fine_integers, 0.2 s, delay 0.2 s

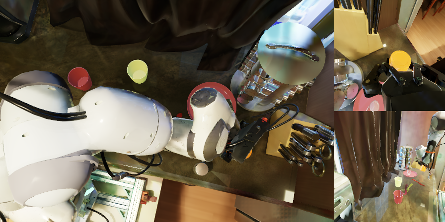R 254 -548 91, -22 -53 -82, -89 45 -5, 64. Camera 146 -314 1024, 20 4 -98, 22 -98 0
25448,-54777,9125,13542,-22294,4788,6404

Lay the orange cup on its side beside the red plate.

26632,-45456,10996,13682,-25367,1987,2367
